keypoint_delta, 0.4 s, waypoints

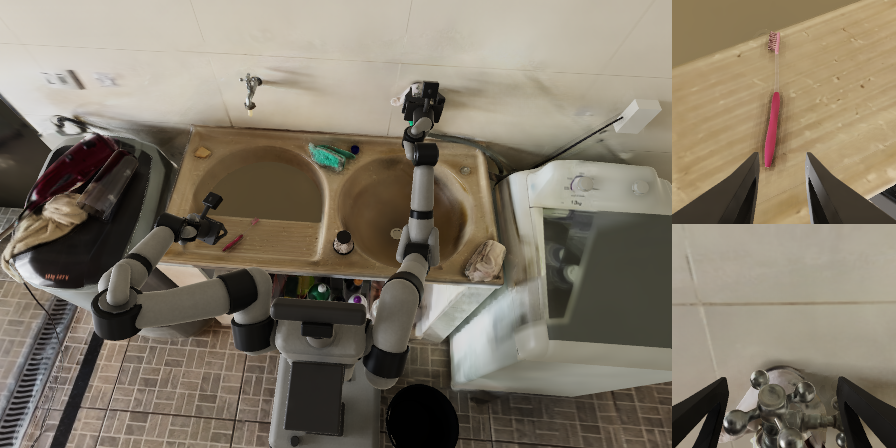R 260 841 893, 9 2 100, 100 0 -9, 68. L -356 1087 552, 31 88 36, 88 -13 -46, 29. Camera 1182, 0 88 47, 100 0 0

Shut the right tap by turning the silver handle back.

R495504477492500499501501501 L500500500504499498496501502
